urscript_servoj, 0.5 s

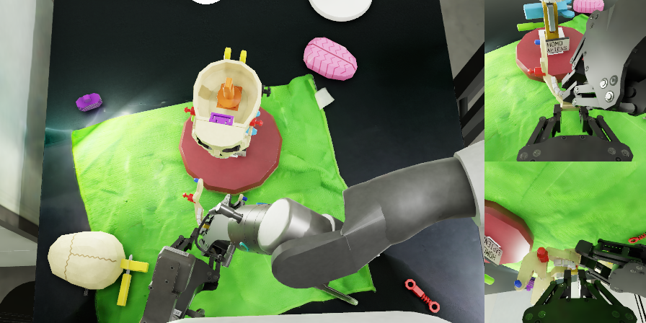R joints 75 25 -111 -120 -80 -36 41, 262 66 95, 20 43 -88, -92 39 -2, 9. L joints -17 52 101 -120 -32 -13 61, 250 72 61, 83 -35 -44, -40 -92 -1, 24. Camera 105 19 891, 30 -1 -95, -3 -100 0
servoj([1.3109, 0.4358, -1.9294, -2.0859, -1.4023, -0.6280, 0.7172]) # right
rq_move(223) # right
servoj([-0.2919, 0.9140, 1.7678, -2.0873, -0.5660, -0.2301, 1.0704]) # left
rq_move(172) # left

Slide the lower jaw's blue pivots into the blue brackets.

servoj([1.3184, 0.4456, -1.9252, -2.1023, -1.3919, -0.6319, 0.7238]) # right
rq_move(170) # right
servoj([-0.2919, 0.9124, 1.7678, -2.0894, -0.5660, -0.2306, 1.0703]) # left
rq_move(255) # left
